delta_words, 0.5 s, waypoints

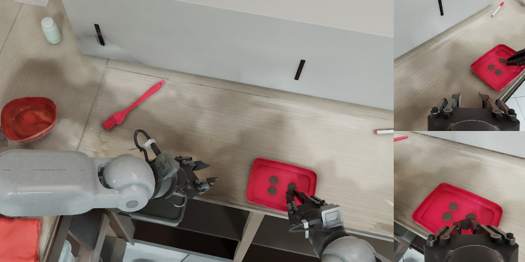R 230 1147 350, -19 73 66, 96 0 27, 20. L 31 1063 375, 56 74 36, 54 0 -84, 37. Camera 1170, 0 91 41, 100 0 0

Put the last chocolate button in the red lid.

R left 1 down 6 near 2 ccw 1 open 19 L down 1 near 1 tipaway 0 open 1
